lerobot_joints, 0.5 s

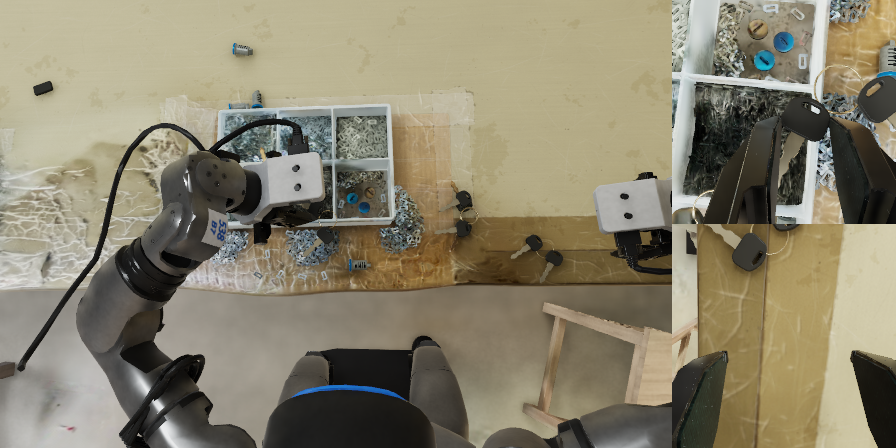R joints -109 -85 118 42 50 -28 90, 262 -304 68, -4 28 -96, 100 7 -2, 55. L joints -85 60 -43 -8 -25 63 -77, 290 65 80, 4 -57 -82, -100 -9 2, 22. Camera 138 -1 690, 21 5 -98, 0 -100 -5
{"right_j1.pos": -108.8, "right_j2.pos": -84.9, "right_j3.pos": 118.2, "right_j4.pos": 41.5, "right_j5.pos": 50.4, "right_j6.pos": -28.4, "right_j7.pos": 90.3, "right_grip.pos": 67, "left_j1.pos": -85.1, "left_j2.pos": 59.6, "left_j3.pos": -43.2, "left_j4.pos": -7.6, "left_j5.pos": -25.4, "left_j6.pos": 63.0, "left_j7.pos": -76.6, "left_grip.pos": 26}

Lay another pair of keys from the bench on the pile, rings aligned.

{"right_j1.pos": -108.8, "right_j2.pos": -84.9, "right_j3.pos": 118.2, "right_j4.pos": 41.5, "right_j5.pos": 50.4, "right_j6.pos": -28.4, "right_j7.pos": 90.3, "right_grip.pos": 67, "left_j1.pos": -99.7, "left_j2.pos": 23.7, "left_j3.pos": -54.0, "left_j4.pos": 24.6, "left_j5.pos": -19.1, "left_j6.pos": 53.2, "left_j7.pos": -75.0, "left_grip.pos": 0}
